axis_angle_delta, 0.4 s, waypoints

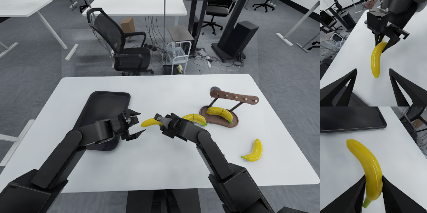R 416 8 121, 48 49 -73, 86 -44 26, 34. L 393 112 183, 43 -69 -58, -90 -30 -31, 75. Base. Camera 217 23 626, 51 0 -86, -1 -100 0

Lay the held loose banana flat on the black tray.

right position: 0.7 1.0 0.2; rotation: 0.03 -0.79 -0.61 2.7; gripper: 0.0
left position: 0.1 0.4 -1.0; rotation: -0.51 0.67 -0.54 1.2; gripper: 7.7
base: 0.0 0.0 0.0
